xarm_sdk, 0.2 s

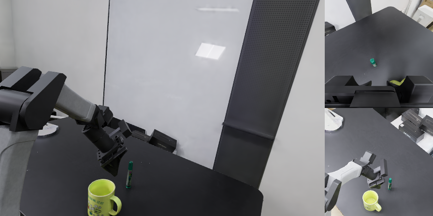R 409 54 107, 49 -42 -77, -65 -76 0, 47. Camera -99 -365 559, 86 43 -28, 48 -87 14
arm.set_servo_cartesian([409.4, 53.8, 107.1, 179.8, -39.9, -40.1])
arm.set_gripper_position(538)

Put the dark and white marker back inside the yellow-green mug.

arm.set_servo_cartesian([430.0, 50.1, 128.7, 181.5, -50.8, -40.8])
arm.set_gripper_position(533)
